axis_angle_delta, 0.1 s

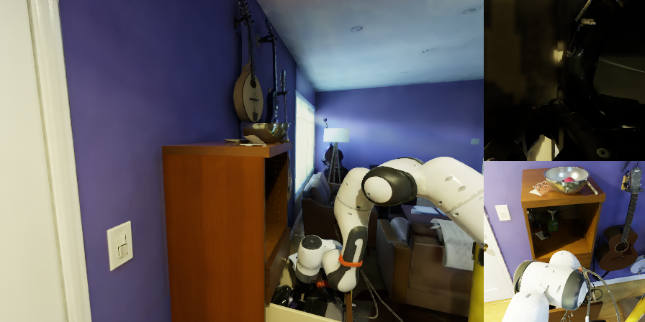R 623 -125 -72, 25 -25 -93, -35 87 -33, 58. Camera 142 705 643, 70 -70 -12, -71 -70 -2

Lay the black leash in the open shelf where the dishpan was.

position: 0.0 0.0 0.0; rotation: 0.73 0.67 -0.18 0.1; gripper: 1.8
